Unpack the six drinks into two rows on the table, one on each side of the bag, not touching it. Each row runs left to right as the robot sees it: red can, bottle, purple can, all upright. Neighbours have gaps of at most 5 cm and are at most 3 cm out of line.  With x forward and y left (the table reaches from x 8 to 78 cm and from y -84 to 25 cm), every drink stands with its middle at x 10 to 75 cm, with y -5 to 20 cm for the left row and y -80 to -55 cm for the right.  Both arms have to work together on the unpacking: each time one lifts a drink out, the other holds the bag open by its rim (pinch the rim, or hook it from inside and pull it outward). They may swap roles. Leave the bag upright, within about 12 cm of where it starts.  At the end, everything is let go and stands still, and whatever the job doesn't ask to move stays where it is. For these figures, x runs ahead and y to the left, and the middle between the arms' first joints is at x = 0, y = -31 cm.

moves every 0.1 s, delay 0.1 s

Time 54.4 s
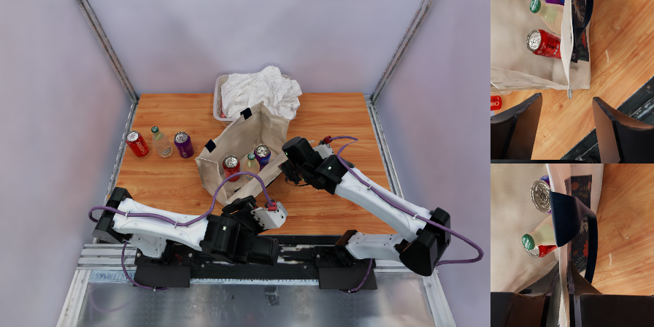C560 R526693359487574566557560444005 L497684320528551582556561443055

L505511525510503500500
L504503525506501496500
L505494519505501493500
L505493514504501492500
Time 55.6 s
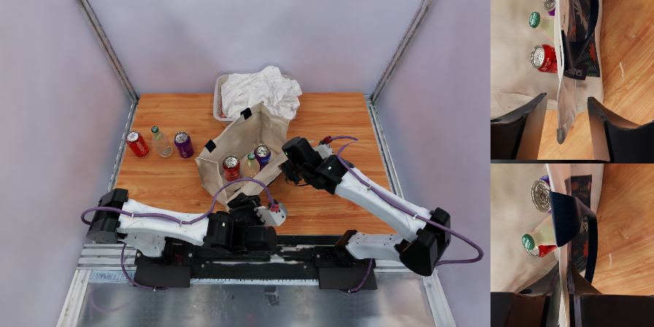C560 R526693359487574566557560444005 L498693329530544585550568447038

L500495501501499498468
L500496501501499499493
L500496501501499499494
L500496501501499499494
L500496501
L500496501
L500496501
L500496501
L500497501
L500497501
L500497501
L500497501
L500497501
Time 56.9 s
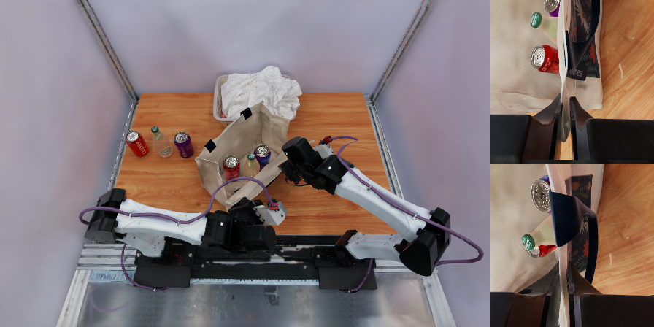C560 R526693359486574566557560445005 L498692329530544585552567447007

L500497501
L500497501
L500497501
L500497501
R500500500500500500526 L500497501
R500500500500500500526 L500497501
R499500500500500500522 L500498500
R498494505503501502500
R498493505503502502500
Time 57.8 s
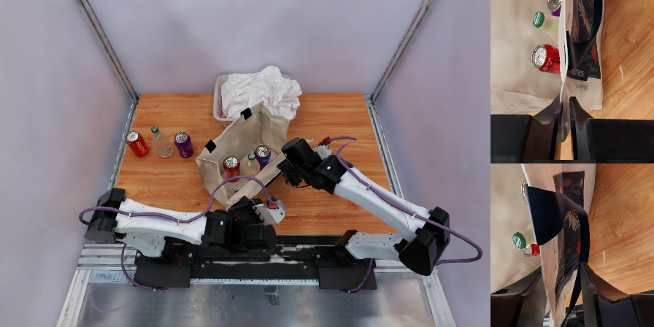C560 R526695358487576563559557443029 L498692330530543585554566448007

R499493505503502502500
R498493505503502502500
R504483500503502502513
R509473495503502502513
R514461490501500499526
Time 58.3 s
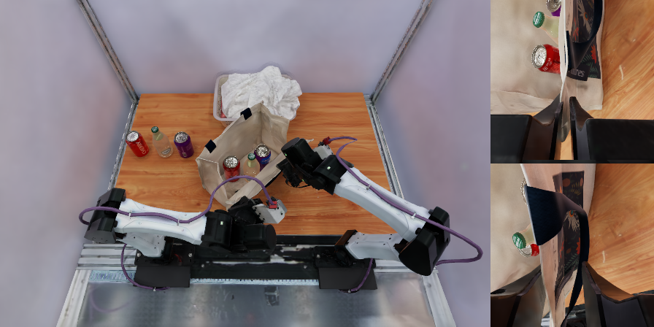C560 R527695357488577563560556443037 L498692330530543585554566448007

R515447488500499497518
R510445492496495490513
R507455495490491481500
R500474501486486471500
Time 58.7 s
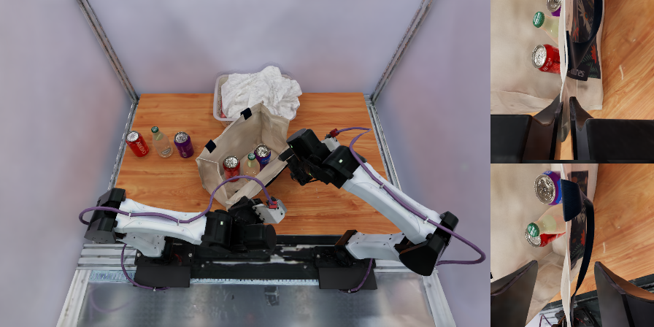C560 R528681356488578562562554444059 L498692330530543585554566448007

R498488503484482464500
R496494504488476462500
R496491506494472463500
R494492510501468467500
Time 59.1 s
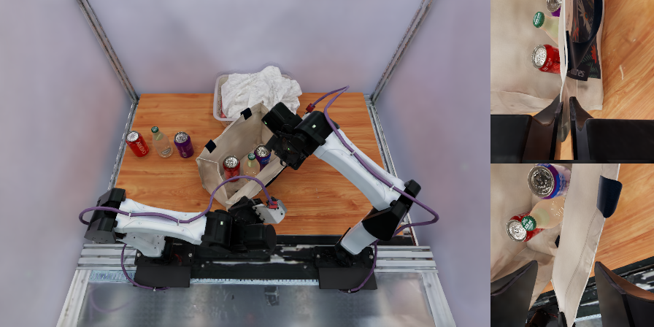C560 R522677360503587549584525451059 L498691330530543585553566448007

R492493514507464471500
R489499519512461478500
R483501524516459484500
R476507529518458492500
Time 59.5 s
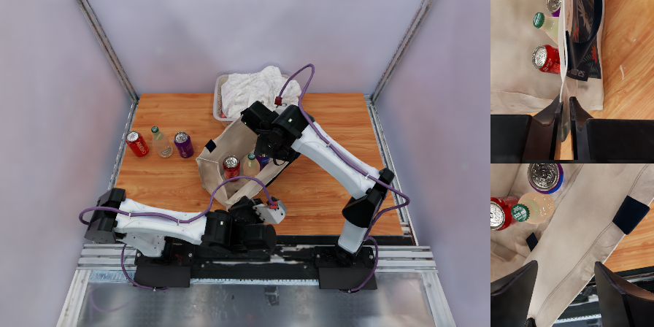C560 R518679362507585551599501485059 L498691330530543585553567448007

R471508530520456498500
R466503530520456506500
R460499530520455512500
R459496530518458515500
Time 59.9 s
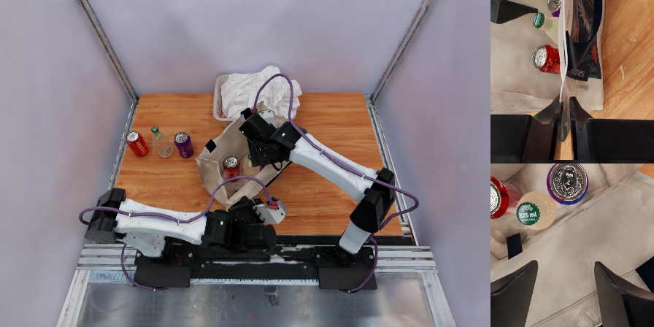C560 R513691366492582557596492526059 L498691330530543585553567448007

R461497530516461516500
R464493526514467515500
R466489521513471515500
R471484517512477514500
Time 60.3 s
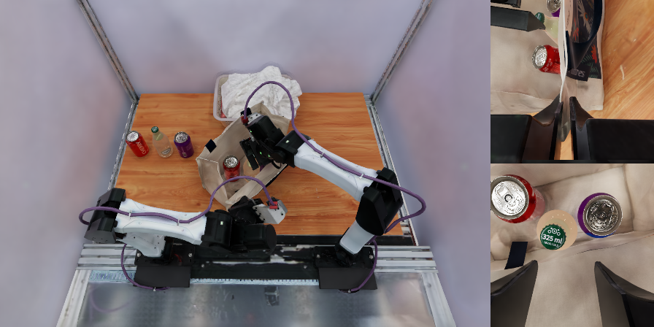C560 R506699371466577554583497556059 L498691330530543585553567448007

R475485514510481513500
R482484511509488510500
R487483509507493509500
R491484507506496507500
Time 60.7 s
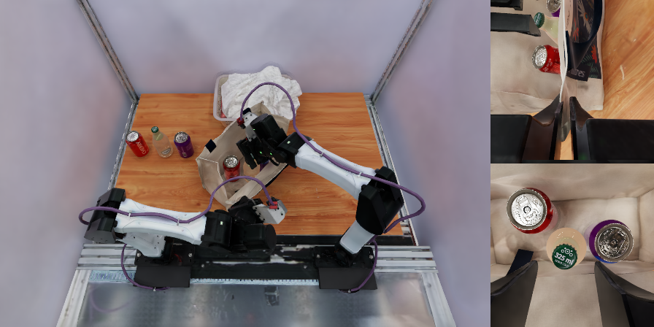C560 R501699374453572551573498569059 L498691330530543585553567448007

R493485506505497507500
R494486506504498506500
R495486506504499506500
R496485506504500505500
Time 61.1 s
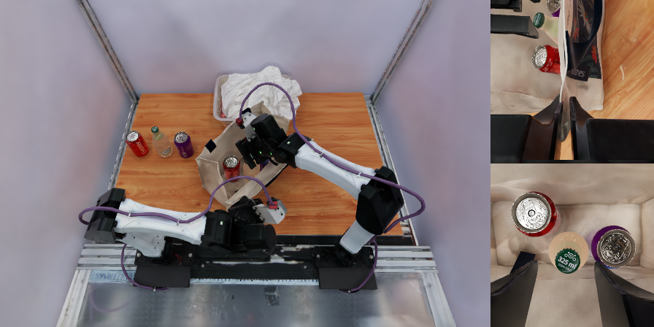C560 R500699374451571551571499571059 L498691330530543585553567448007

R497487505504500504500
R499489502503500503500
R500491501
R501494500
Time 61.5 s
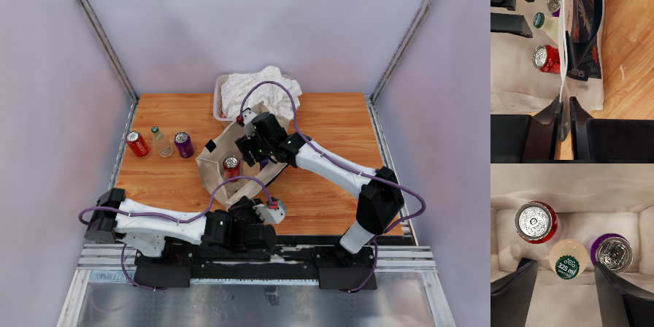C560 R499697376448567552571500571059 L498691330530543585553567448007

R501498500
R501502499
R501504499
R501504499
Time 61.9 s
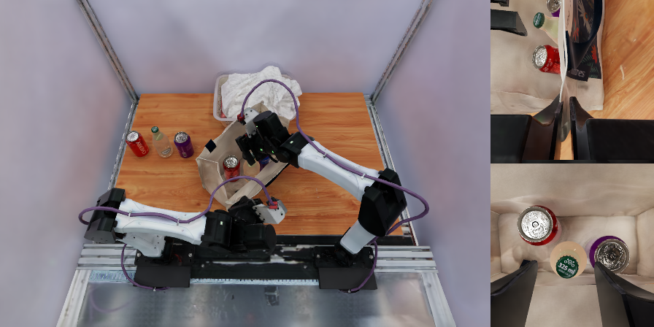C560 R499695376447566554571500571059 L498691330530543585553567448007

R501504499
R501503499
R501503499
R500503500
R500503499
R500503499
R501512499
R502520499
R501528499
R499527502
R496520505502500502500
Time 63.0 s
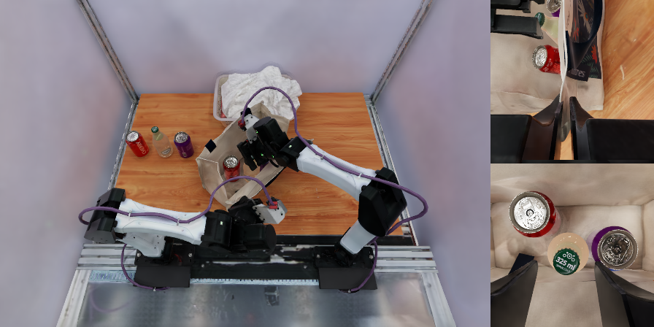C560 R501702374449569551571500571059 L498691330530543585553567448007

R494516507503500503500
R494508508503500503500
R495505507502500502500
R495503506
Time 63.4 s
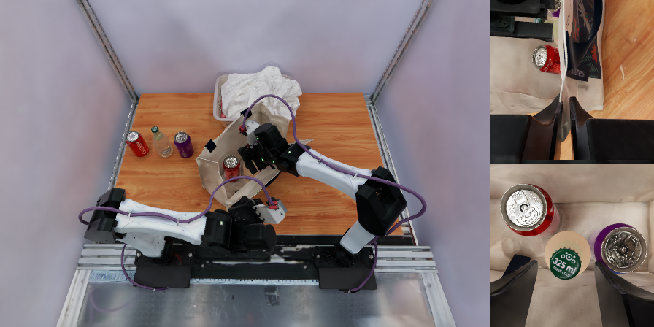C560 R501707374448568552571500571059 L498691330530543585553567448007

R496502506
R496503505
R497504505
R497504504500500501460
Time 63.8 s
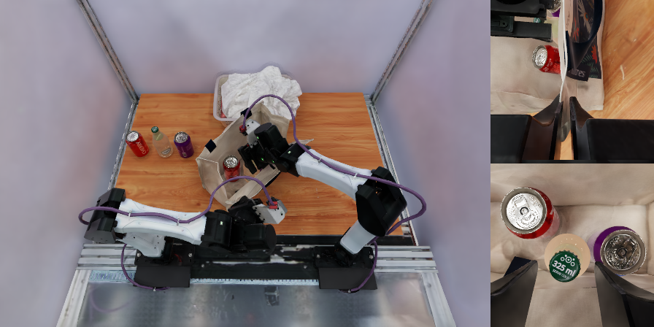C560 R500707374448567553571500571059 L498691330530543585553567448007

R497503503500500501460
R498500502500500501460
R499500501500500500465
R499500501500500500465
